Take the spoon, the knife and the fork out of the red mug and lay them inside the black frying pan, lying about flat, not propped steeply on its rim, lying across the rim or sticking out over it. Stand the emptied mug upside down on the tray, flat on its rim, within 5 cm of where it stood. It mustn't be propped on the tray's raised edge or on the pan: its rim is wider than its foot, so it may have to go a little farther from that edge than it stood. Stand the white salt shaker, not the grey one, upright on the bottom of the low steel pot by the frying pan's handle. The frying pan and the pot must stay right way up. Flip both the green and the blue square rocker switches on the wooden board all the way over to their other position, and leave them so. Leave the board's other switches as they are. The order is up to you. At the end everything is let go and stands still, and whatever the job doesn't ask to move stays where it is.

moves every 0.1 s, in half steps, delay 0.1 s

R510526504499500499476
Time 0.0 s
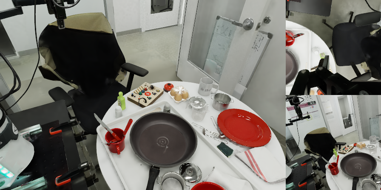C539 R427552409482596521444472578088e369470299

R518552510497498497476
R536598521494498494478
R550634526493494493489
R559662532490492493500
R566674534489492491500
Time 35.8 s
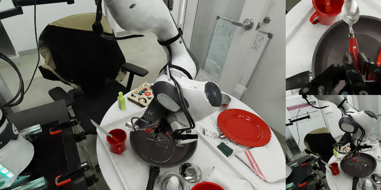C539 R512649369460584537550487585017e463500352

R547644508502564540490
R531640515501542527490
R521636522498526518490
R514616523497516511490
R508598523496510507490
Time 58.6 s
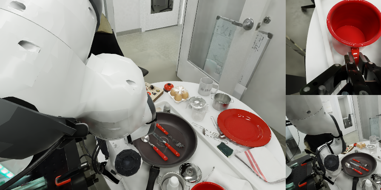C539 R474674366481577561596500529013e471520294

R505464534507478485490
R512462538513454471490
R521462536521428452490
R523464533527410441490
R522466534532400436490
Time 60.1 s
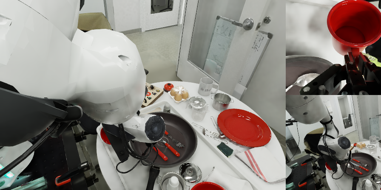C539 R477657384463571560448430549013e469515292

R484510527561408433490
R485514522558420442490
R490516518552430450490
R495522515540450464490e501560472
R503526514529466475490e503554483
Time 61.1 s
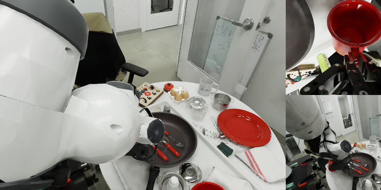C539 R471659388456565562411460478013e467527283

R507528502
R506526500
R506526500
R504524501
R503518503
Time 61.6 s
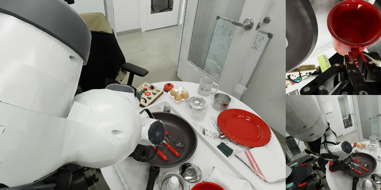C539 R472661388455565562411461477013e468528283

R501510504
hold
hold
hold
hold
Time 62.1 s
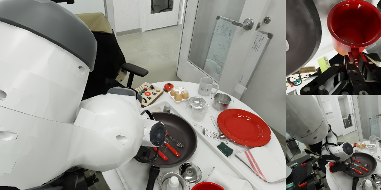C539 R472663389454564562411461476013e469531284

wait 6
R500498497500500500517
R500498497500500500517
R500498497500500500517
R500498497500500500509
hold
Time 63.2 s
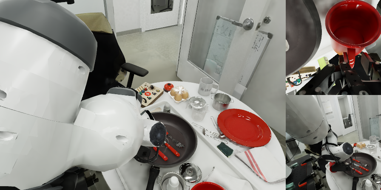C539 R472663389454564562411461476030e469530284

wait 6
R497498500489496497500
R497498503477490494500
R496498504458482488500
R497498506440476483500
R498498507424470479500
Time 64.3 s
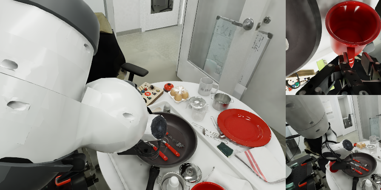C539 R471663389453570554412460474030e470525292

R503494506418468476500
R510490504417466471500
R517488500419468470500
R518490496420470472500
R520496495421472473500
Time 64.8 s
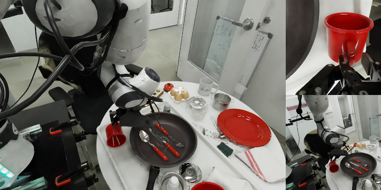C539 R469662391456590506413459473030e471505332

R517502495421472473500
R516508499423472474500
R514512503426472474500
R514516506426474474500
R513526507434478477500
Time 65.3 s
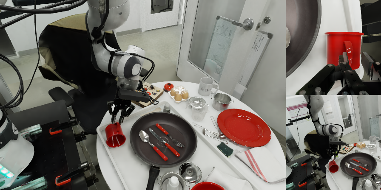C539 R469658391474585455413459473030e458502363

R511536506441480479500
R511542503452484482500
R511544500459488484500
R513542499466490488500
R510540499469492488500
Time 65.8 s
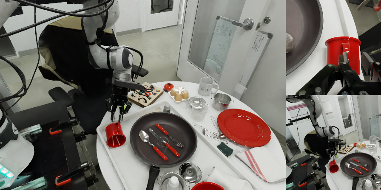C539 R470658392490568427412459474030e450512380

R508536500479496490500e482566542
R506534500486498491500
R504530499493500493500
R501526496494502494500
R501524496496504496500
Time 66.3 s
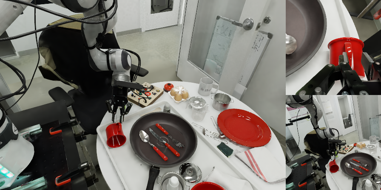C539 R471660393495561421412460474030e448518385

R499524496496504496500
R497522497
R496518499
R496510501
hold
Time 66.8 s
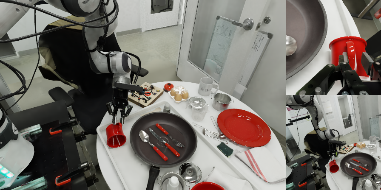C539 R471663392495560420411461476030e448521386

R500496503
R500494500
R499494499
R499496499
R497496497
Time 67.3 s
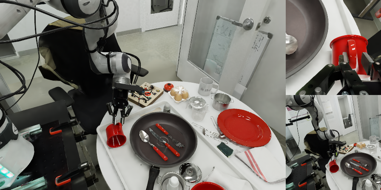C539 R471663392496559420411461476030e448522387

R497496497
R497496497
R497496497
R499496499
R499496499501500501470
R499496499501500501470
R500496497501500501472
R499496496501500501483
R499498496501498501487
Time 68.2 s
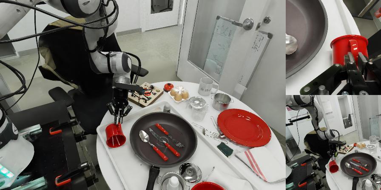C539 R471663392495560420411461476013e448522387

R497498497501498501487
R500500500501498501487
hold
hold
hold
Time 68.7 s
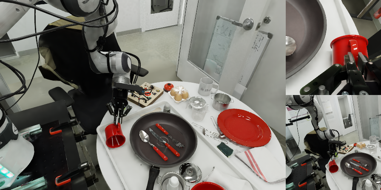C539 R471662392495559420411461476013e448521386

hold
R500486500500502497490
R500470500500504494490
R493464498499522470490
R486462497500540448490
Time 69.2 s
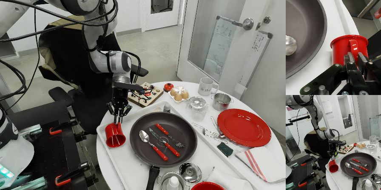C539 R471661392495560420411462476013e447519386

R476466492500560422490
R470470492500570405490
R466476494501576394490
R466480497501580388490
R467484501501582385490
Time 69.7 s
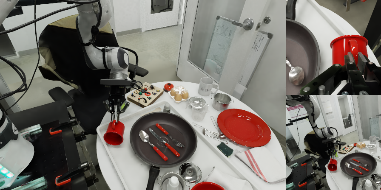C539 R467657391495564423401509514013e443512387

R470488504501582385490
R474492505504582385490
R477496508506582386490
R483502508509580386490
R487506510512580386490
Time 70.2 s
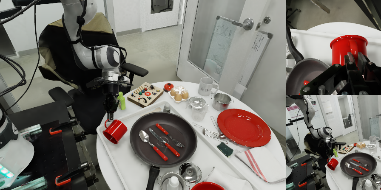C539 R462656392501567426448564557013e431507391

R491512511515578386490
R496516513518578386490
R501526513522576387490
R507534513526574389490
R514548512529570392490
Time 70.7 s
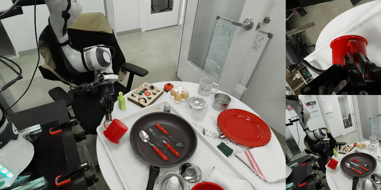C539 R461659394513571431530564571013e417507396

R520556509533570393490
R521558507532560406490
R524554508530552416490
R521548507521538435490
R520542509515526452490
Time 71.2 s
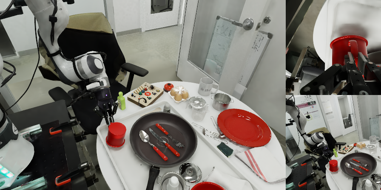C539 R462666395528573437581517555013e402514401

R517540509508514470490
R514540512505506482490
R514532514502502487490e476550512
R512524516500500492490e476542509
R512518516497498491490
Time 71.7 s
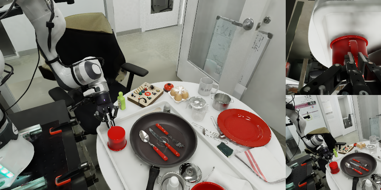C539 R463671394531572438588502548013e397520403

R511514517497496494490
R510512516497496494490
R510512516497496494490
R508512511496496496490
R506510506
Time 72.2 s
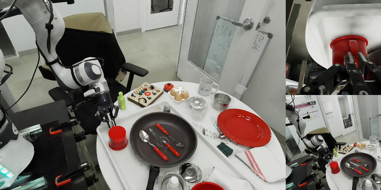C539 R464672395533572439588500548013e395522404

R503504500
R500502500
hold
hold
hold
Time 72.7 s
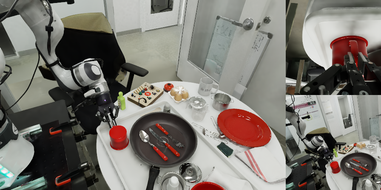C539 R464673396535570438587500549012e394525404

hold
R499500499501502501515
R499500499501502501515
R499500499501502501515
R499500499501502501507
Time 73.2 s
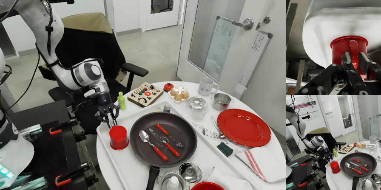C539 R464673396535570438587500549024e394525404

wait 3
R497500503
R496500504
R494500503
R496500501
R487482518
R480462534
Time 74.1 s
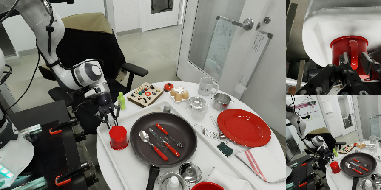C539 R465673396535570438588500548028e394524404

R482438556500490506500
R487418570500480508500
R522404587500452517500
R560396595498428524500
R589406598499412528500
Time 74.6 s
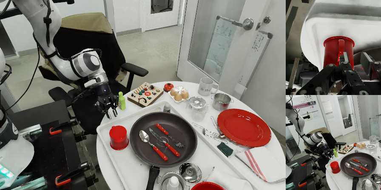C539 R464665409537574445580505560028e395517402

R601420597501404533500
R604446597501402535500
R607464600501400538500
R610482605501400538500
R607494617501398538500
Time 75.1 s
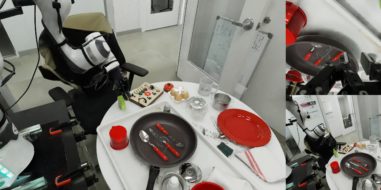C539 R484653430546584472530515594028e407507398

R605508624501398538500
R604518628502398537500
R601534628502398537500
R597548626504400535500
R569554592504428524500
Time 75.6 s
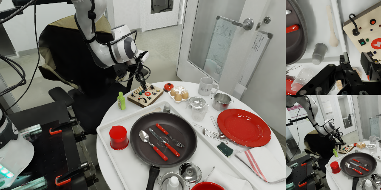C539 R505652451531595499464512593028e437509389

R558570583501436521500
R545582582498438521500
R530582577497444520500
R527576568500454517500
R516566546500472511500
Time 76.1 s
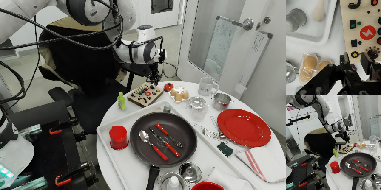C539 R518657465515598511429503570028e457524379

R499556528498484507500
R487546518497492506500
R477538514496496504500
R474534508496496504500
R474532505496498504500
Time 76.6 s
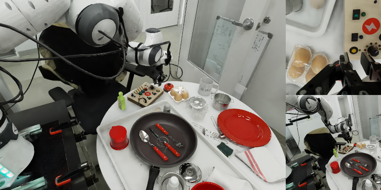C539 R521661469512598514423500564028e461534377

R479528504
R486520503
R493510501
hold
R503496497
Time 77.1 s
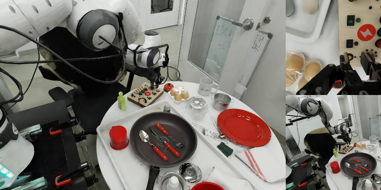C539 R518665470509599513422499563028e460537378

R504496496
R504496496
R503498494
R501498496
hold
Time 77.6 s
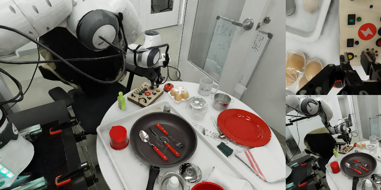C539 R519665470510599513423499563028e460537378

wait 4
R499496499
hold
hold
hold
R497500497
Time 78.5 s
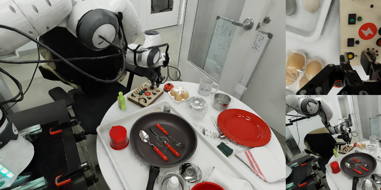C539 R519664470510599513423500563028e460537379

R497500497
R497500497
R486516483497498503472
R475530471494496503472
R465542458493494504475
R461548454496492504485
R467544460497490503495
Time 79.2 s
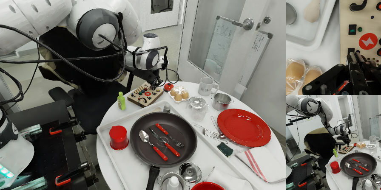C539 R516669466508599510422500563002e460537378

R475538468499490501500
R485528481500492500500
R494524494504494499500
R500522503506496497500
R503524506506496497500
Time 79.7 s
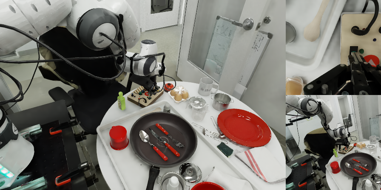C539 R511675460506600506421501561000e460537378

R503524509506496497500
R503524511506496497500
R504524513506496497500
R505524514506496497500
R507524516506496497500
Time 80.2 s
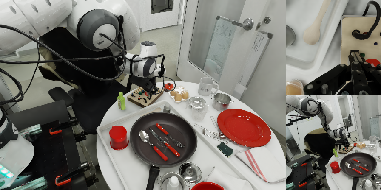C539 R511676459505600506421500561000e460538378

R510524516506496497500
R511522517507496496500
R511520517507496496500
R512518519507496496500
R512516519507496496500
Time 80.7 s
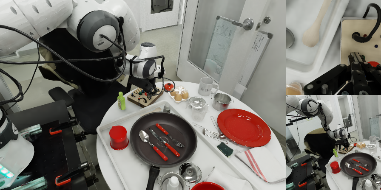C539 R510677458505600506420500561000e460539378

R512516519507496496500
R512516519506496497500
R510516516506496497500
R507512513
R501506510
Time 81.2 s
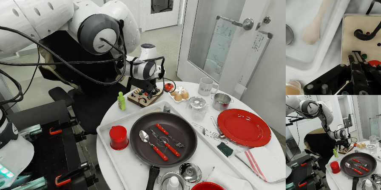C539 R512679460507599508419501559000e460540378

R498504507
R500500500500500500500
hold
hold
hold
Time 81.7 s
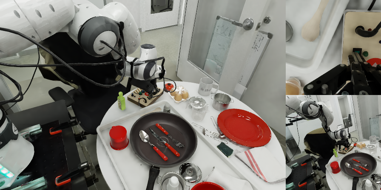C539 R512679461507599509419501559000e460542378

hold
R494484497
R493468498
R500464508500502503500
R507460519
R519468534
R530478543
R533488549
R533500552
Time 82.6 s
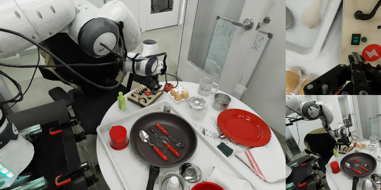C539 R516675465508599510419501559000e460543379

R519506540
R509508527
R501506516
R497500508
R494494506
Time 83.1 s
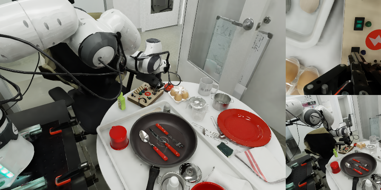C539 R520676470508599509419501559000e458551380

R494492506
R493490504
R494494503
R494498500
hold
